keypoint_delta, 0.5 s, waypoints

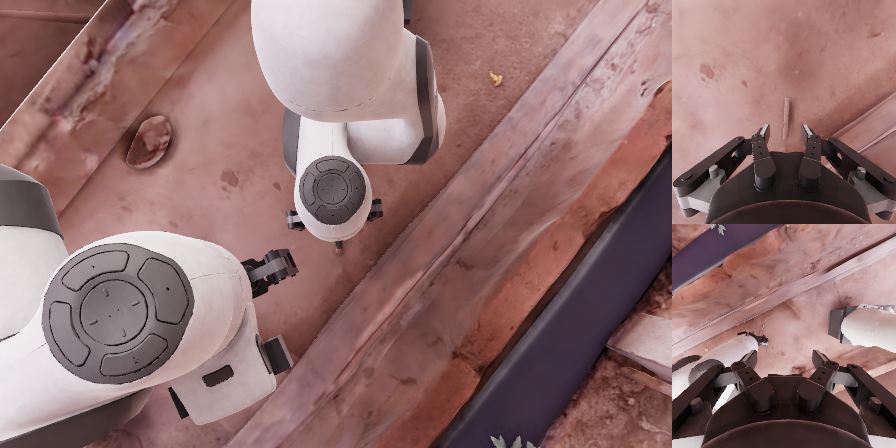R -110 648 -11, 0 100 1, -91 0 -42, 85. L -7 991 95, 0 100 0, 99 0 13, 50. Camera 961, -1 100 9, 100 1 0

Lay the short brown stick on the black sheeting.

L501505500499500498499500501
